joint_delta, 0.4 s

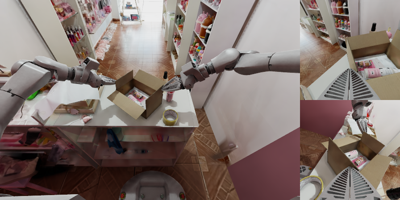R joints 41 -52 -123 -77 51 26 46, 574 -53 156, 7 80 -59, 95 13 30, 0. L joints 35 54 8 -99 -24 39 -51, 642 244 150, 54 -56 -62, -76 -65 -7, 0. Base. Head 0 48. Camera 61 27 624, 68 0 -74, 1 -100 0

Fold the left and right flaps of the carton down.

R497525506511506490495500 L512497496469496522518500 B500500500 E500499
